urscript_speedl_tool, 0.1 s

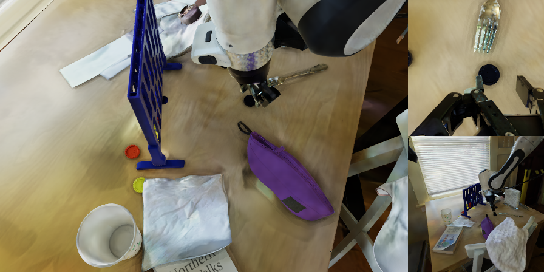R 106 486 347, 21 96 15, 59 0 -80, 46. Camera 531, 0 89 45, 100 0 0

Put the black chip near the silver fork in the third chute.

speedl(in_tool([0.000, 0.002, 0.033, -0.02, 0.10, -0.03]), a=5)
rq_move(123)
